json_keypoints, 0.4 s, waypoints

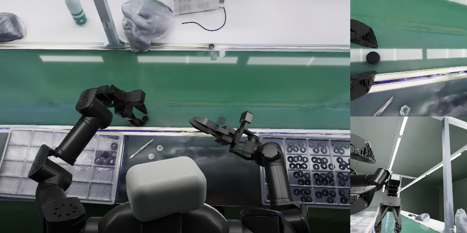R 419 -84 191, 33 89 32, 18 27 -95, 44. L 489 123 24, -4 -50 -87, -100 8 0, 44. Camera 15 -37 1245, 37 2 -93, 2 -100 -1
{"right": {"points": [378.9, -190.1, 153.1, 413.1, -92.3, 221.5, 424.5, -74.9, 161.2]}, "left": {"points": [494.6, 182.3, 127.6, 457.4, 125.4, 23.6, 521.5, 120.0, 23.5]}}

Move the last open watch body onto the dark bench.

{"right": {"points": [378.7, -189.9, 153.1, 413.1, -92.3, 221.9, 424.6, -74.7, 160.7]}, "left": {"points": [510.4, 234.7, 154.8, 453.2, 197.2, 51.0, 510.5, 167.0, 50.5]}}
